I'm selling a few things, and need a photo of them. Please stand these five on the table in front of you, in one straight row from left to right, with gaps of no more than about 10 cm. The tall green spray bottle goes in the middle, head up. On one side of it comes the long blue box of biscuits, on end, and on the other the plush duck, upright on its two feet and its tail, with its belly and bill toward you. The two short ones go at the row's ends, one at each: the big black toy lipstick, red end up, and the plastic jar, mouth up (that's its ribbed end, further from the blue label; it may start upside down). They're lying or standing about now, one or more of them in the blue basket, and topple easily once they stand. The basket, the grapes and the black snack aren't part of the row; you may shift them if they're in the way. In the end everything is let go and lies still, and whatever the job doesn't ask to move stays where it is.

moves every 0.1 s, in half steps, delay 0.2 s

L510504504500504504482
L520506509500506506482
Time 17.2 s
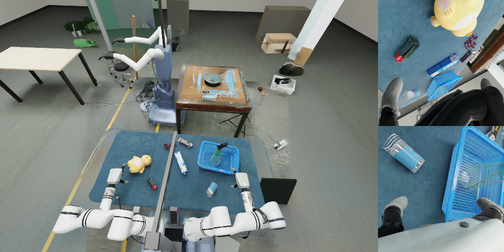C550 R586775356462582544500453588106e605703281 L393771359560566547486452586106e368703281

L551516520501514512493
L571522527499520518500
L600528537499528524500
L614532543501532530500
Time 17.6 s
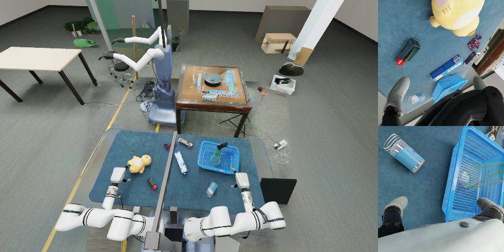C550 R586775356462582544500453588106e605703281 L399773362557570543495451587089e368705284

L624536546499536530500
L624536548499536532500
L624536548499534532500
L624538546499534532500
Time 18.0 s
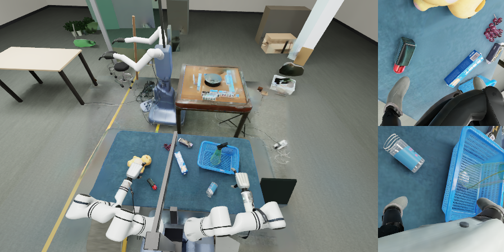C550 R586775356462582544500453588106e605703281 L421780371547583531527453584089e372710297

L622538546499534532500
L622538546500534534500
L624538546498536534500
L626538546497536532500
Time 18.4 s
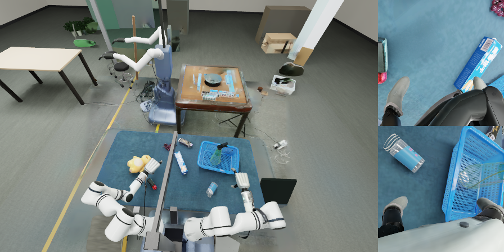C550 R586775356462582544500453588106e605703281 L446788381530593522557464573089e382713314

L622536546500534534500
L624538542500534534500
L610536537499530528500
L598538532499528526500
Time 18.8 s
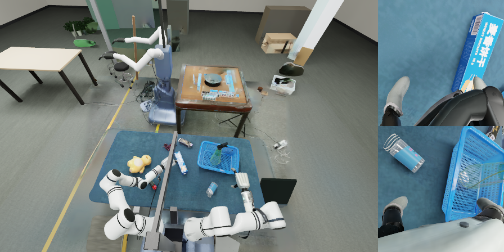C550 R586775356462582544500453588106e605703281 L470796391510598517581482556089e400712329

L571544525499520522500
L557548517499518516500
L534540508498512510500
L520526503502508510500
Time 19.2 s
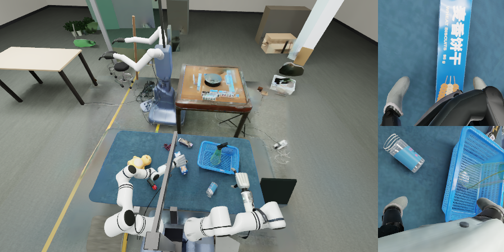C550 R586775356462582544500453588106e605703281 L487804398497599516590496542089e418714336

L510514500
L504506498
hold
hold
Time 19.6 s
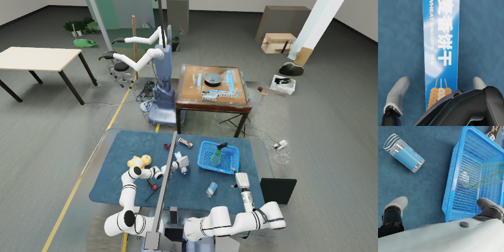C550 R586775356462582544500453588106e605703281 L491808399493598516592500538089e424718336

hold
L500514500
L500526502
L500536500
L498540500
L498538500
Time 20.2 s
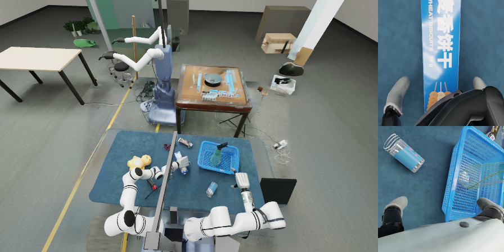C550 R586775356462582544500453588106e605703281 L491812400493598516592500539089e425720336

L500532500
L500520500
L500512498
L500506500500502498460
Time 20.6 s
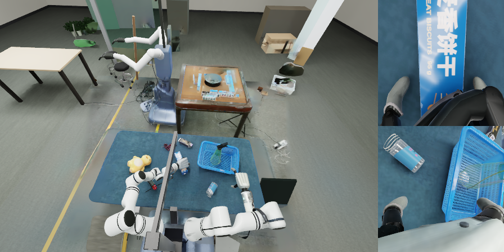C550 R586775356462582544500453588106e605703281 L490819400493598516592500539089e429726334

L500504500500502498460
L500500500502502502460
L502500498500500500460
L502500500498498498460
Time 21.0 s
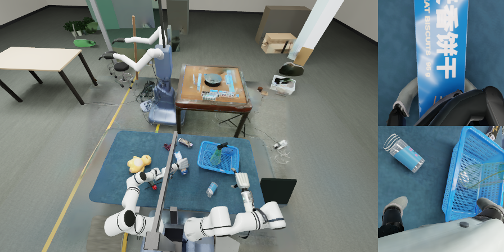C550 R586775356462582544500453588106e605703281 L490820400493598516593500538047e430727333

L500500500500498500460
L502500500500500500460
hold
hold
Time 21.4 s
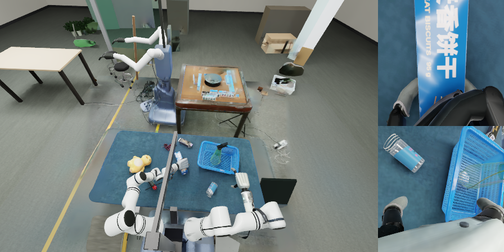C550 R586775356462582544500453588106e605703281 L490820400493598516592500538046e430727333

L502488498
L502476498
L498446500496496496490
L496422500492494492490
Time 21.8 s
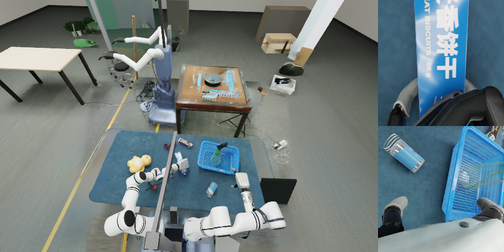C550 R586775356462582544500453588106e605703281 L491819399493598516593500537046e428725334

L494414496483490485490
L492420490479490481490
L491438482475488477490
L487454483471488475490
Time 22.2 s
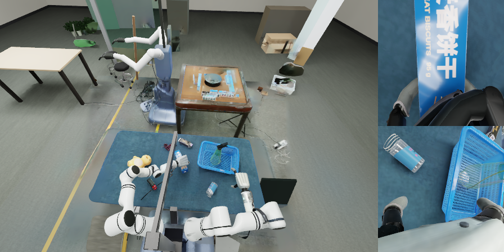C550 R586775356462582544500453588106e605703281 L491804397500600507591497541046e421714337

L487470483471488475490
L487476487475490479490
L491480482473490475490
L489482482473490475490
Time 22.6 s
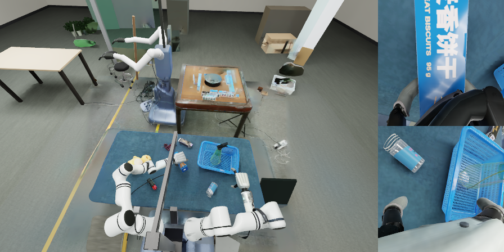C550 R586775356462582544500453588106e605703281 L489796393519597486585491551046e414706337

L485482483471488473490
L485480479467486472490
L483480477465484470490
L485478475460484466490
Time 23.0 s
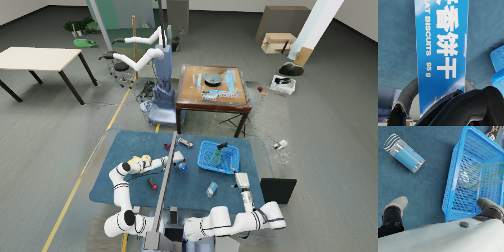C550 R586775356462582544500453588106e605703281 L488792388540585466578487561046e411705336

L485478473456482462490
L485478469456482460490
L484484467458484464490
L487488471460484466490
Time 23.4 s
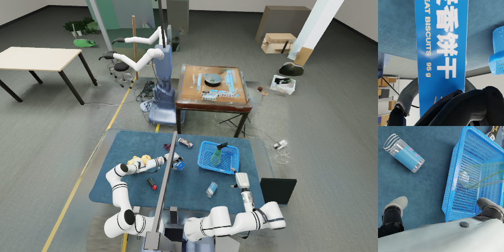C550 R586775356462582544500453588106e605703281 L485787382566557451565490575046e407706334

L489500474467486472490
L491514478473490477490
L495518486481494485490
L498520490490496490490
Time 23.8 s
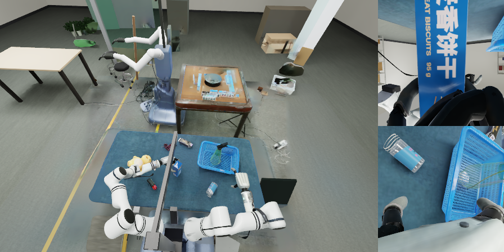C550 R586775356462582544500453588106e605703281 L483786377581526447555497583046e404712332

L498510496496498494490
L498504498
hold
hold
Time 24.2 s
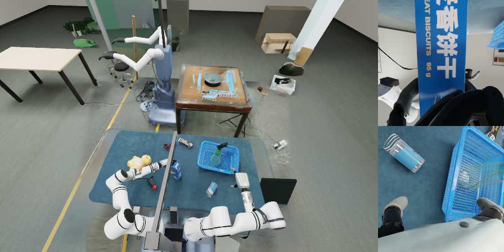C550 R586775356462582544500453588106e605703281 L482789375584518448553500585046e405718331

hold
L500506498
L500514498
L500520496
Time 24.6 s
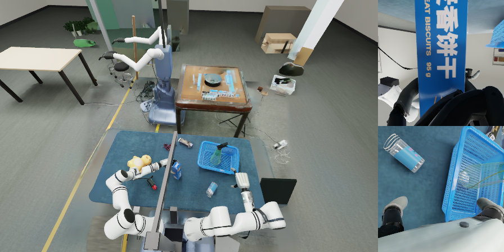C550 R586775356462582544500453588106e605703281 L482789375584518448553499585046e405719330

L502520498
L502514498
L500508498
L498504500500500498540
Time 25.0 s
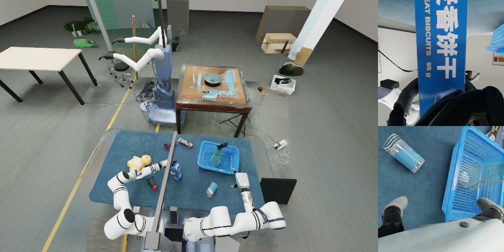C550 R586775356462582544500453588106e605703281 L483793375584518448553500585046e406722330

L500502500498500498540
L500502498498500500540
L500502500500500500517
L500502500500500500509
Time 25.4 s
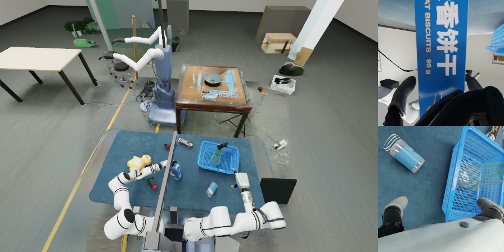C550 R586775356462582544500453588106e605703281 L483793375584516448553500585075e407723330

hold
hold
hold
L494492504
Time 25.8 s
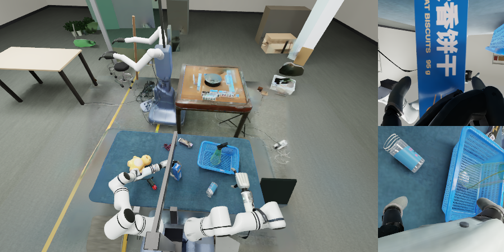C550 R586775356462582544500453588106e605703281 L483793375584516448553499585085e407723330

L488484509
L471462517504500502500
L461446522504502504500
L449444524508502508500
L447452518511504512500
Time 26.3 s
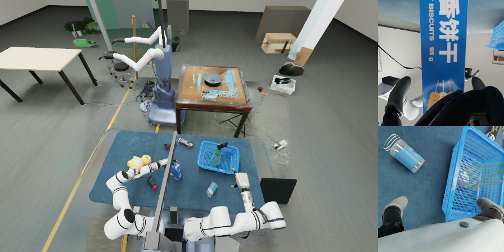C550 R586775356462582544500453588106e605703281 L479788377584517448553500585085e404719330

L442468507517504521480
L440480499523506527480
L443498489525504531489
L449514480528504535500
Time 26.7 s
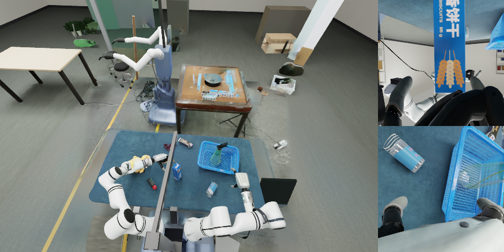C550 R586775356462582544500453588106e605703281 L467780379579532448556497583075e399706330

L457520478525504531500
L461522482525504529500
L465524480521502527500
L469522481521502525500
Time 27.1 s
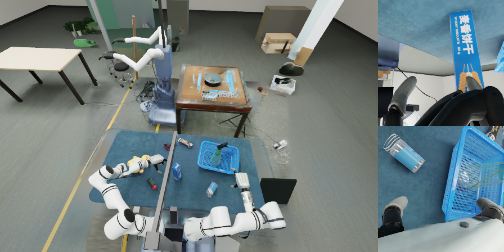C550 R586775356462582544500453588106e605703281 L458784374565560454561494579070e393696326

L469520483521502525500
L471520483519500523500
L471518483517500521500
L473518483517500521500
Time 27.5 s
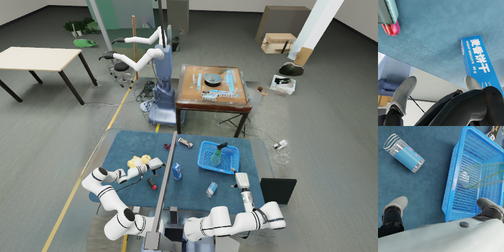C550 R586775356462582544500453588106e605703281 L451789370549579464565494575070e388693322

L473518483517500521500
L473518483515500519500
L473520483517502521500
L473518483519502521500
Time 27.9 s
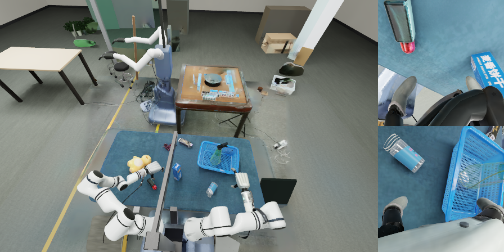C550 R586775356462582544500453588106e605703281 L445793366534591475568495573069e384693318

L475522479517500519500
L471524479517500521500
L471530475519502523500
L469534475521502525500
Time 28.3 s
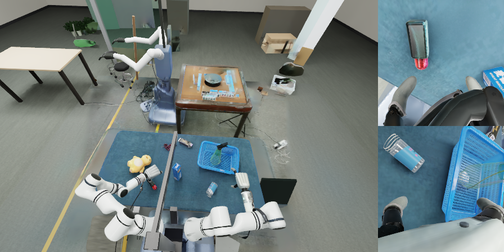C550 R586775356462582544500453588106e605703281 L440798362516598488572496570069e381697315

L473544475519500521500
L475550481515500517500
L481540489511500514500
L492526494506500508500
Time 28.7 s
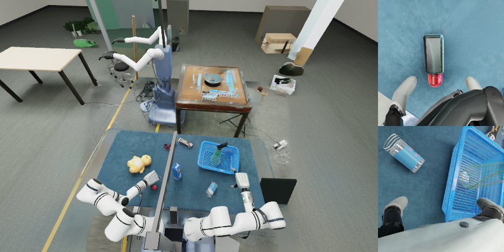C550 R586775356462582544500453588106e605703281 L434805358498600503574499567069e379707312

L498512498
L496506500
hold
hold
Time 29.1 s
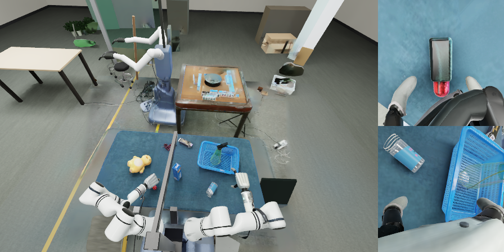C550 R586775356462582544500453588106e605703281 L432810356494600507574500567069e380713311

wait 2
L500512502
L500524502
L500536500
L498542500
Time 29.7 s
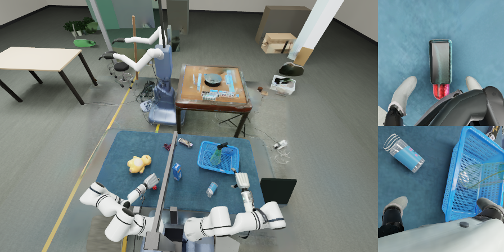C550 R586775356462582544500453588106e605703281 L432812357493600507574500567069e380715311

L500536498
L500530498
L502520500
L500512500
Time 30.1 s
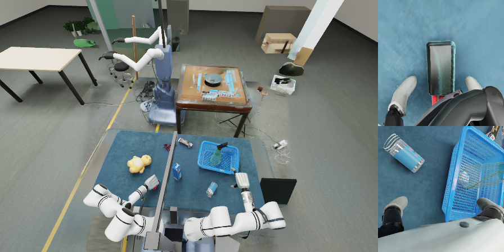C550 R586775356462582544500453588106e605703281 L431819357494600507574500567069e382720310

L500506500500500500460
L500504498500500500460
L500502498500500500460
L500502498500500500469
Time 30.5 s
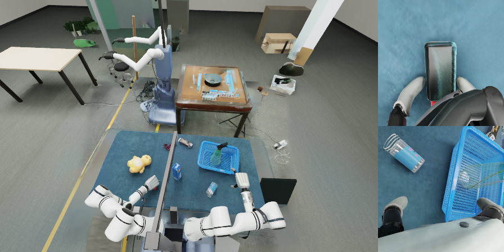C550 R586775356462582544500453588106e605703281 L431821357494600508574500567035e383723310

L500502500500500500469
L500502500500500500469
hold
L500490498
L500480498
L496452502500498498490
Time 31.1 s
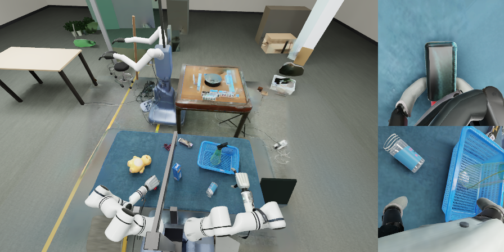C550 R586775356462582544500453588106e605703281 L432821357494600508574499567035e382722310

L494430508502494494490
L479412517503486484490
L463406520505480476490
L443408525508470466490
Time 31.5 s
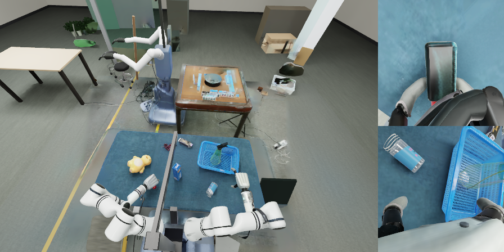C550 R586775356462582544500453588106e605703281 L431811356498600506572497570035e379715309

L437412527508464458490
L429426527508462456490
L429438529508460454490
L429454525508460454490
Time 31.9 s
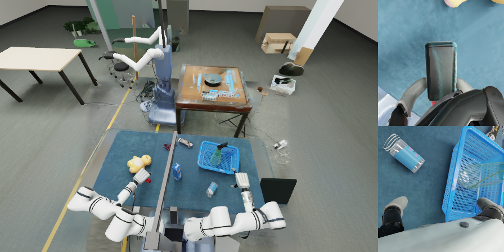C550 R586775356462582544500453588106e605703281 L420794360524596511550478584035e373705301

L431460527508460454490
L431470525508460454490
L429476527508458454490
L429486525506458452490
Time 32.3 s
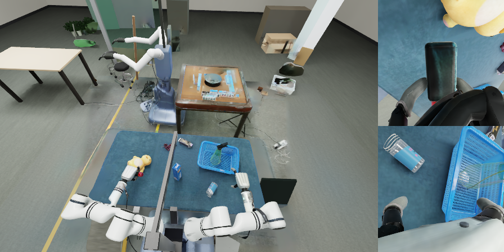C550 R586775356462582544500453588106e605703281 L405785366554579527508463592035e370706292

L431490525506458452490
L429500525506458454490
L431506525506458452490
L431518523506458452490
